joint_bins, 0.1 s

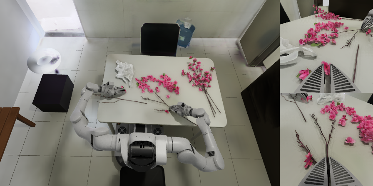R joints -117 -50 23 -123 14 -33 54, 428 -270 24, 46 52 -72, 81 -58 10, 4. L joints 49 53 46 -64 -37 0 -66, 576 168 33, 24 -82 -52, -95 -31 6, 15. Camera -183 28 1367, 49 -1 -87, 3 -100 2

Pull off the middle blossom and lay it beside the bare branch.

128 128 128 128 128 128 128 0 128 128 128 129 128 127 128 0
